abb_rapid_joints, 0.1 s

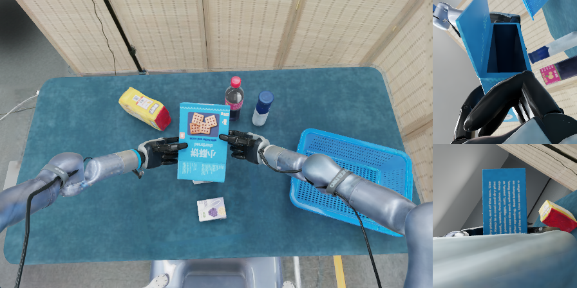R joints 71 -71 13 -75 8 -5 54, 507 -35 209, 42 87 24, 52 -2 -86, 53, tips -14 89 123, -28 133 141, -30 78 91, -45 81 82, -56 79 62. L joints -75 -72 7 -69 122 25 172, 488 69 194, 32 -92 23, 54 -2 -84, 51, tips 10 88 122, 29 132 141, 27 78 85, 41 83 72, 58 79 64. Camera 235 -29 875, 35 2 -94, 1 -100 -2
T_ROB_R: MoveAbsJ [71.0,-71.3,12.9,-75.0,7.6,-5.4,53.9], vmax, fine, tool0;
T_ROB_R: g_MoveTo 53.5;
T_ROB_R: Set_thumb [-14.3,88.9,122.8];
T_ROB_R: Set_index [-27.5,133.0,141.2];
T_ROB_R: Set_middle [-30.0,77.7,90.6];
T_ROB_R: Set_ring [-45.4,80.8,82.0];
T_ROB_R: Set_little [-56.2,79.2,61.8];
T_ROB_L: MoveAbsJ [-74.7,-71.8,7.4,-69.1,122.0,24.9,172.4], vmax, fine, tool0;
T_ROB_L: g_MoveTo 51.4;
T_ROB_L: Set_thumb [10.3,88.4,122.0];
T_ROB_L: Set_index [28.6,132.3,141.3];
T_ROB_L: Set_middle [27.4,77.6,85.2];
T_ROB_L: Set_ring [41.5,82.7,72.1];
T_ROB_L: Set_little [57.5,78.8,63.9];

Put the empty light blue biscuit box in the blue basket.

T_ROB_R: MoveAbsJ [71.0,-71.4,12.9,-74.9,7.6,-5.5,53.9], vmax, fine, tool0;
T_ROB_R: g_MoveTo 6.0;
T_ROB_R: Set_thumb [-14.3,88.9,122.9];
T_ROB_L: g_MoveTo 84.4;
T_ROB_L: Set_thumb [10.4,88.2,122.4];
T_ROB_L: Set_index [28.6,132.2,141.3];
